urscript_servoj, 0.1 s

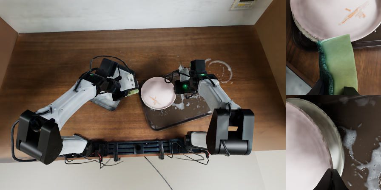R joints -3 81 45 -37 -21 -6, 285 -201 74, 28 35 -89, 18 -93 -31, 2. L joints -26 83 55 -39 27 49, 252 39 124, 10 -55 -83, -98 -19 1, 18. Camera -44 -24 843, 36 -1 -93, -4 -100 -1
servoj([-0.0601, 1.4209, 0.7800, -0.6457, -0.3730, -0.1052]) # right
rq_move(249) # right
servoj([-0.4604, 1.4518, 0.9626, -0.6851, 0.4715, 0.8493]) # left
rq_move(207) # left

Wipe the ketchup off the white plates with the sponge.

servoj([-0.0612, 1.4501, 0.7884, -0.5844, -0.3635, -0.1073]) # right
rq_move(255) # right
rq_move(224) # left
